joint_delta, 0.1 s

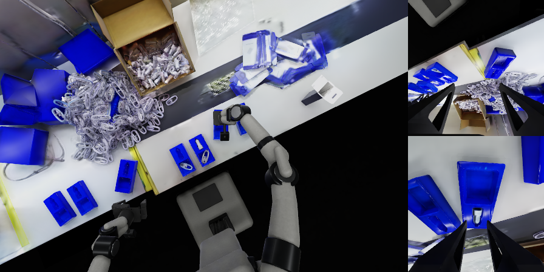R joints -56 34 -59 -50 -56 -50 -44, 511 -278 74, 8 -3 -100, 41 91 0, 38. L joints -79 77 -97 -116 -97 -33 -6, 335 254 175, 34 -16 -93, 42 91 0, 89. Camera 380 -109 1079, 10 -5 -99, -44 -90 0

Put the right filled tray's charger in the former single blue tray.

R510490511514482500511502 L500500500500500500500501
